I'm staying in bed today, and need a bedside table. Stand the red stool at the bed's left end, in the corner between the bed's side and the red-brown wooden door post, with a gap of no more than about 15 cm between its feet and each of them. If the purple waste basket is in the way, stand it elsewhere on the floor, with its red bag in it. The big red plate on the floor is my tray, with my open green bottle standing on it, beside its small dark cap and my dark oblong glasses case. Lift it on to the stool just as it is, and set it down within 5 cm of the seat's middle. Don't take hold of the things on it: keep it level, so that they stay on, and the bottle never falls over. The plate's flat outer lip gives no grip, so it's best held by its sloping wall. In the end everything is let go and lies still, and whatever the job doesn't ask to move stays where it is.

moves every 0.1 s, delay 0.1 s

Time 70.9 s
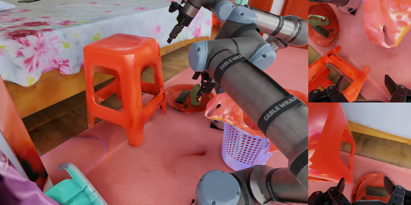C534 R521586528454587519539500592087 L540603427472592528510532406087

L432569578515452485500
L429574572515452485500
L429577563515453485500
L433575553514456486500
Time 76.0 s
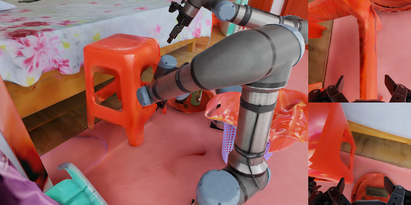C534 R521586528454587519539500592087 L494656471473592528582537457087

L498504502
L499503501
hold
hold
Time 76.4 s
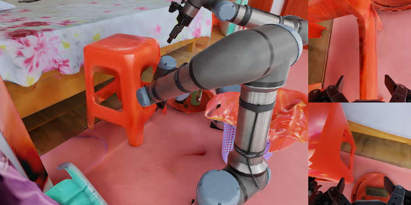C534 R521586528454587519539500592087 L494657471473592528582537457087

hold
hold
L500500500500500500460
L500500500500500500460
L499500500500500500460
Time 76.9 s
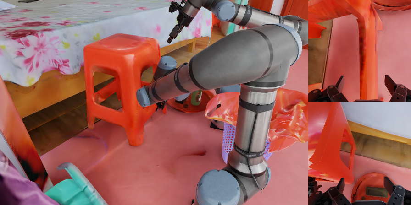C534 R521586528454587519539500592087 L493657471473592528582537457087

hold
L500499500500500500460
L500499500500500500460
L500499500500500500460
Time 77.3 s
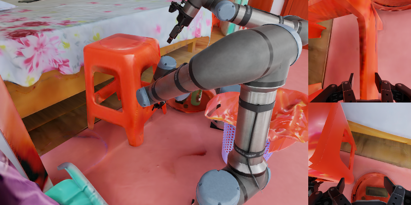C534 R521586528454587519539500592087 L493657471473592528582537457048

L500499500500500500460
L500499500500500500460
L500499500500500501463
L500499500500500501463
